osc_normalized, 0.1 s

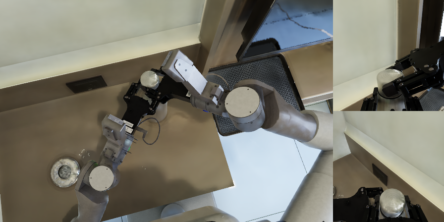R 421 -31 392, 60 65 -47, 74 -68 0, 45. L 419 -26 361, 75 -65 7, -65 -76 0, 45. Camera 169 -10 1022, 25 -6 -97, -24 -97 0

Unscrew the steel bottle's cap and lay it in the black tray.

[0.001, -0.003, 0.005, 0.009, 0.003, 0.059, 1.00, 0.002, 0.002, 0.002, 0.003, -0.001, -0.121, 1.00]
